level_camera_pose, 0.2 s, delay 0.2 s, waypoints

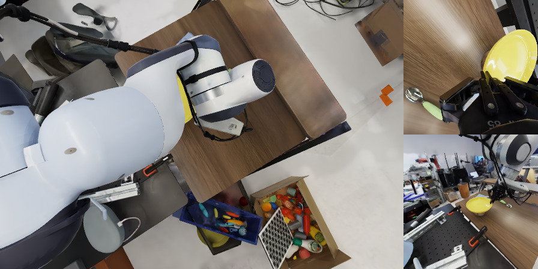R -14 816 219, -41 91 7, -90 -42 14, 6. Camera 906, 0 99 14, 100 0 0
R496704305459591507410458514006

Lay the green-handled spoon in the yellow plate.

R499699305459591507410458514022
